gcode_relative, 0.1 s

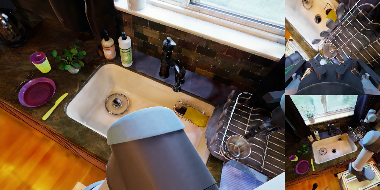R -253 -536 183, 21 21 -96, -68 -68 -29, 85. Camera -18 -148 805, 27 -47 -84, -88 -48 -1

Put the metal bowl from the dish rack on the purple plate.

G91 G1 X-1.2 Y-0.8 Z-0.3 A0.0 B0.0 C0.0 S85.0
